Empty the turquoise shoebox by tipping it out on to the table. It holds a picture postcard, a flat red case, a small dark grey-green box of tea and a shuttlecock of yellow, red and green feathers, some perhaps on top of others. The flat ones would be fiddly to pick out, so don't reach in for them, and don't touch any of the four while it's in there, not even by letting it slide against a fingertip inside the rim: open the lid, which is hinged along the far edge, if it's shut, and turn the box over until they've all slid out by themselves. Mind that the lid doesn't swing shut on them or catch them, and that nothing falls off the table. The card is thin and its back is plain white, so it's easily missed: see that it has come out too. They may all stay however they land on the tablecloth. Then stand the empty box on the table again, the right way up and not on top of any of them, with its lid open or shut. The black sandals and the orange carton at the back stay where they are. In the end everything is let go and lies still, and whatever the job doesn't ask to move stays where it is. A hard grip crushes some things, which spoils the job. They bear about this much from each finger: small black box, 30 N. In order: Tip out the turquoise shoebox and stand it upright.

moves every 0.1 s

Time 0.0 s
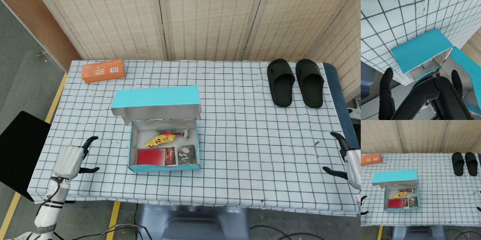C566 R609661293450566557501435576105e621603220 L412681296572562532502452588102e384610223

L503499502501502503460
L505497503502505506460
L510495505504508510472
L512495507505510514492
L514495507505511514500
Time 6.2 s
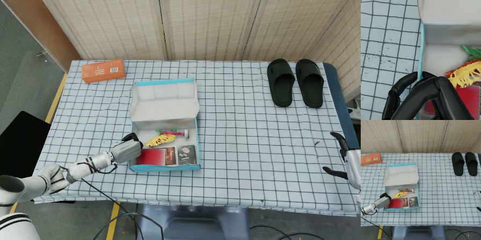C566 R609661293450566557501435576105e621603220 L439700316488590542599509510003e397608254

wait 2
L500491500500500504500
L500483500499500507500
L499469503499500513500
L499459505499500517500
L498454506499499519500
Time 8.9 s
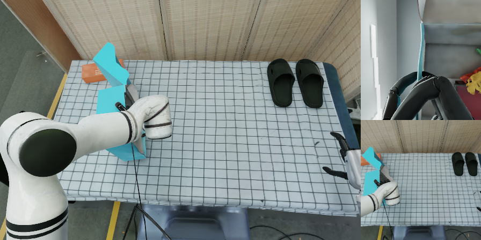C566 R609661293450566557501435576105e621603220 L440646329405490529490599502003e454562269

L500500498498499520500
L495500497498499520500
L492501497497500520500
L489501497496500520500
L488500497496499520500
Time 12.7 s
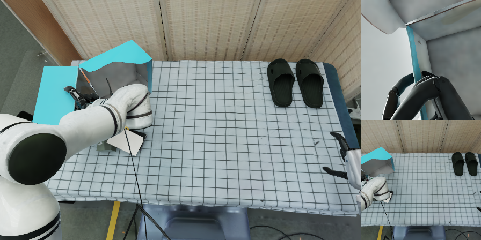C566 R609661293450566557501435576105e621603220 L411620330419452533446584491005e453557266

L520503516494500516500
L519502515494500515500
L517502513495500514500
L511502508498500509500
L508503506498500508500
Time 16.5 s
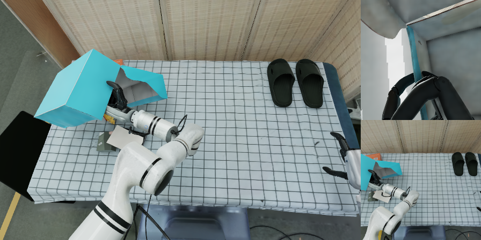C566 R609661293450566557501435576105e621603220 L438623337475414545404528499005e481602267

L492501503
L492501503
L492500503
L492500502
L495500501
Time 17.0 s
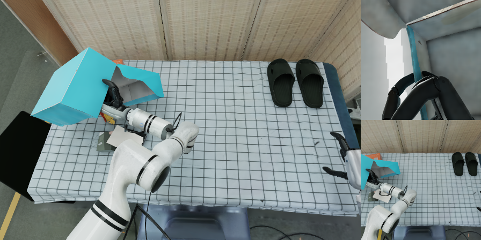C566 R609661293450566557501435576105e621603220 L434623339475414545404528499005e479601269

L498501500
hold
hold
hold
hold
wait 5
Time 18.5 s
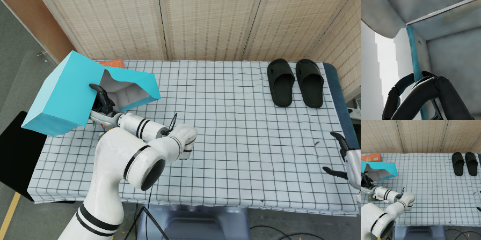C566 R609661293450566557501435576105e621603220 L430614327466417544407536494005e479582268

L491487474498497493500
L493491479499498494500
L495493485500499496500
L496496488499499497500
L496498488499499497500
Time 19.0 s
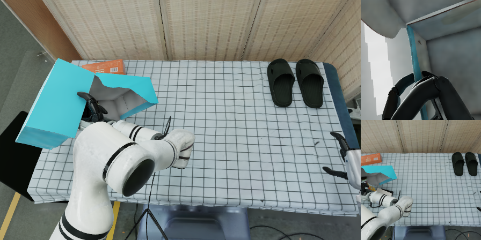C566 R609661293450566557501435576105e621603220 L427609318459420544410542491005e477570265

L497498489500499497500
L497498491
L498499493500499498500
L498499493499499497500
L498499493
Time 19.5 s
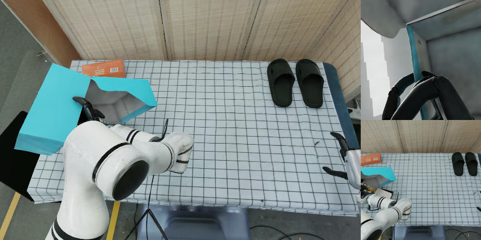C566 R609661293450566557501435576105e621603220 L426608315455422544411545490005e476566264

L497499492500499498500
L499500495
hold
hold
hold
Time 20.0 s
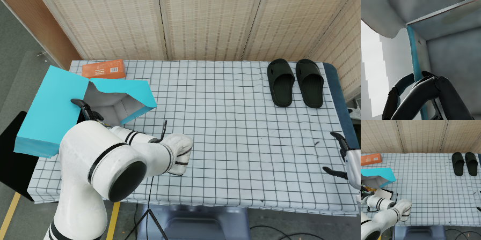C566 R609661293450566557501435576105e621603220 L425608313454423544412546489005e475565263

hold
hold
hold
L500497500500500495500
L500493500499500491500
L501490501499500486500
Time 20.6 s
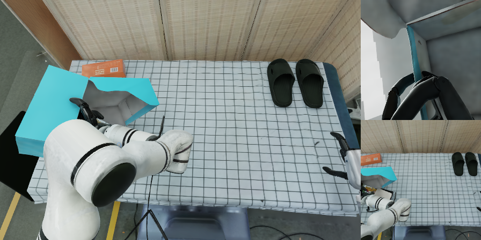C566 R609661293450566557501435576105e621603220 L425606313447427544416554488005e472559261

L501490501499500482500
L504493502499500481500
L507496503498500481500
L511500505499500480500
L513502506500500480500
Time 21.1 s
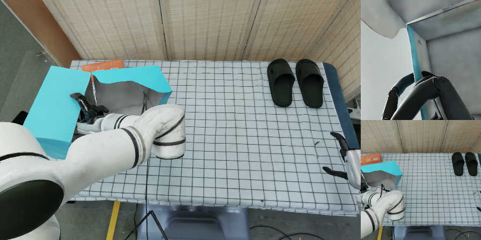C566 R609661293450566557501435576105e621603220 L429604314427450546438578486005e459546255

L515508507499500480500
L516511507499499480500
L519515508498499480500
L521518507498500480500
L523518506498499480500
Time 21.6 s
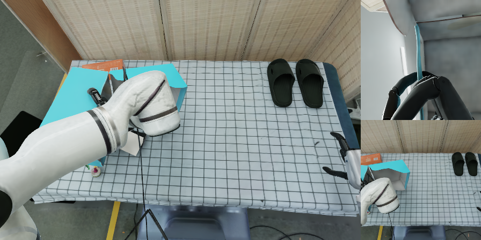C566 R609661293450566557501435576105e621603220 L438609318414478546468593485004e451543254

L524517505497499480500
L525515509498500480500
L525514511499499480500
L526518510499499480500
L527519510499500481500
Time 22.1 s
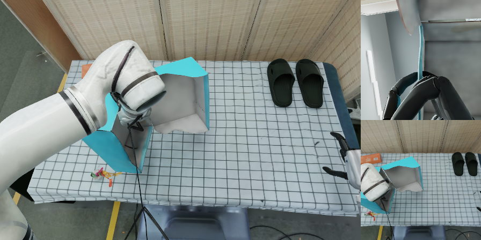C566 R609661293450566557501435576105e621603220 L450618322411510545502598481004e446544255

L527522510499500481500
L527524510500499481500
L517515507500500488500
L515516505500500489500
L519524506499500485500
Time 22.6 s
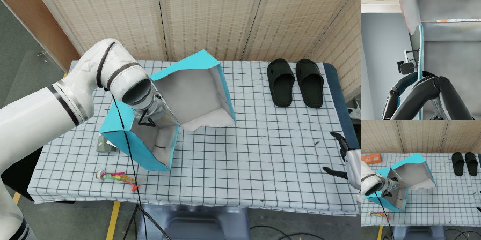C566 R609661293450566557501435576105e621603220 L460629325417534544527594480004e441547258

L518520505499500487500
L516521505500499488500
L519528506500500486500
L516526504499500488500
L515527504499500488500
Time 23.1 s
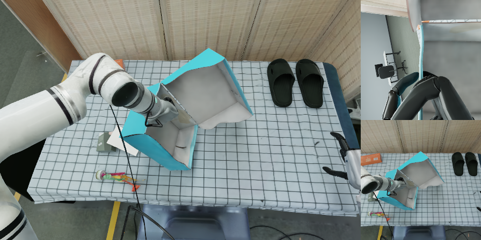C566 R609661293450566557501435576105e621603220 L468641328425551543547586479004e435552262

L516531505500500486500
L515530503500499487500
L513531503500499487500
L514533503500500486500
L511534502499500487500
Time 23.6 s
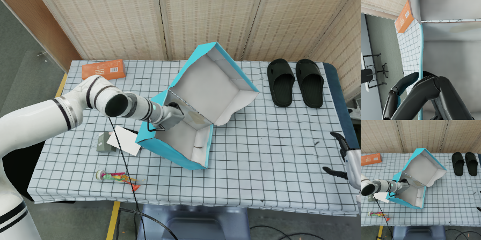C566 R609661293450566557501435576105e621603220 L473655330437565543563575479004e428560266

L500500500500500500500
L500500500500500500500
L506495505503503499500
L502503503
L502500501
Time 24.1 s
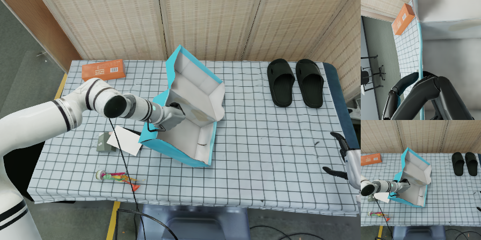C566 R609661293450566557501435576105e621603220 L473656330439566543564574479004e426561267

L502500502
L501500501
hold
hold
hold
hold
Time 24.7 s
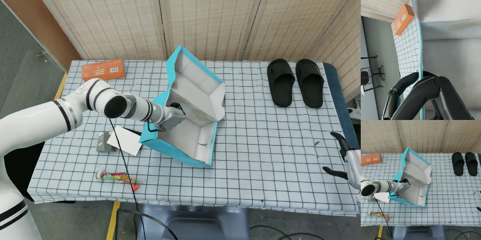C566 R609661293450566557501435576105e621603220 L474656330439566543565574479004e425562266

L500499501500500495500
L500497501499499490500
L499504500499497485500
L500511500499496482500
L498525499499495481500
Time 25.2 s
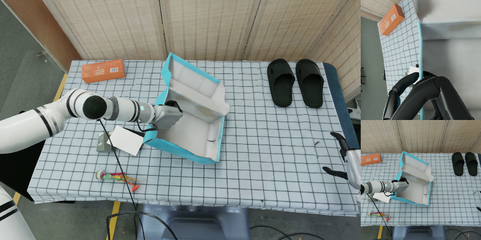C566 R609661293450566557501435576105e621603220 L473658331454577543579558481004e414571265

L500534498499495480500
L500524497499496488500
L501524498498496489500
L503529501499497485500
L499530498497497487500
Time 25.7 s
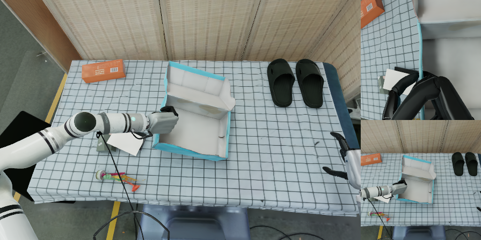C566 R609661293450566557501435576105e621603220 L472673331471586541592538486004e402594261

L501529497496497488500
L503532499497498488500
L501532497497498489500
L502528497497499490500
L503525498498499490500
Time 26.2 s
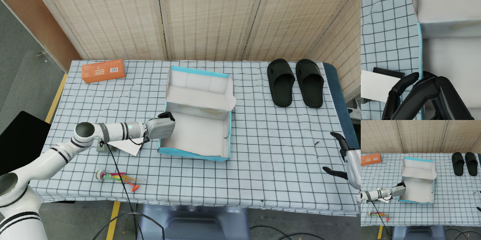C566 R609661293450566557501435576105e621603220 L472687331486591539597521487004e402616256

L503522498498499492500
L503518497497499493500
L503513498498500495500
L502511498499500496500
L503509499499500496500
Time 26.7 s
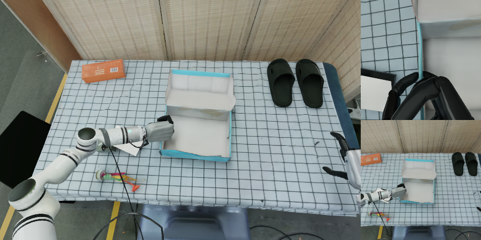C566 R609661293450566557501435576105e621603220 L472695331493593537598512487004e406626254

L503508498499500496500
L503507498499500497500
L503506499499500497500
L503506499500501497500
L503504499
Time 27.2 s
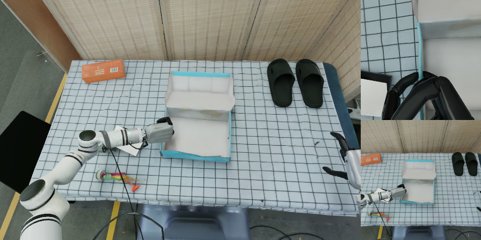C566 R609661293450566557501435576105e621603220 L472699331497593537599508487004e410629254

L503502498
L503499499
L503499499
L503499499
L503499499
L503499499
L502499499
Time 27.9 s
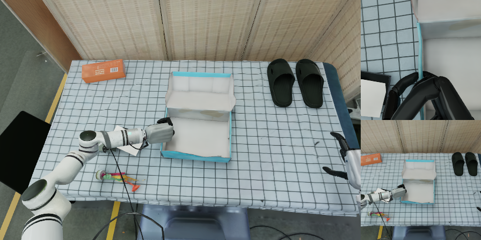C566 R609661293450566557501435576105e621603220 L473699331498593537599508487004e410630254

hold
hold
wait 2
L500500500499500500530
L500500500499500500530
L499501500500500500519
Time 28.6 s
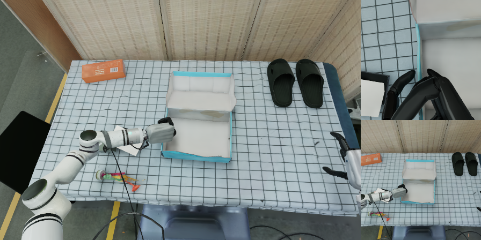C566 R609661293450566557501435576105e621603220 L473699331499593536599507487022e410630254

L498502500500499500506
L498501500
hold
hold
L500490500500500500519
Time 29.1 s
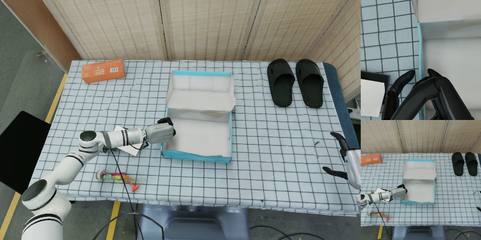C566 R609661293450566557501435576105e621603220 L473698331499593536599506487027e409629254

L499480500500500500519
L496467499501500501526
L492460496501500501520
L489457494501501501531
L487458493501501501525
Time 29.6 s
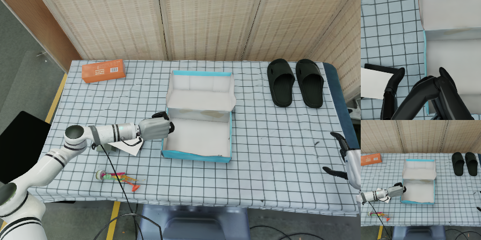C566 R609661293450566557501435576105e621603220 L470681328499594535599506487068e399619251

L486462493501500501513
L486467493501500500505
L491482496
L497494499
L500500499
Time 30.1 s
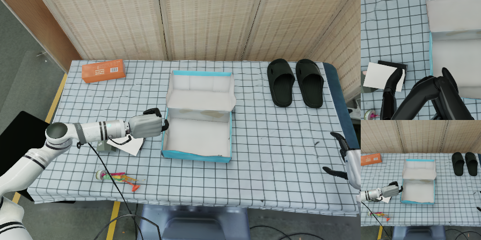C566 R609661293450566557501435576105e621603220 L466670326499593536599507487073e394612247

hold
hold
hold
hold
hold
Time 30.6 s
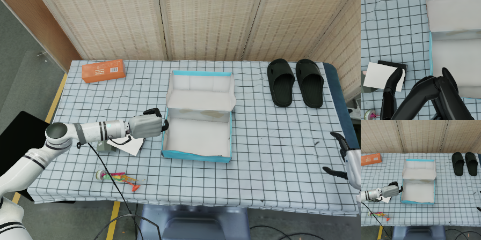C566 R609661293450566557501435576105e621603220 L466670326499593536599507487073e393612247

hold
hold
hold
hold
hold
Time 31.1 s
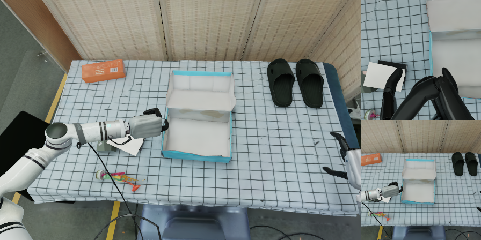C566 R609661293450566557501435576105e621603220 L466670326499593536599507487073e393612247

done
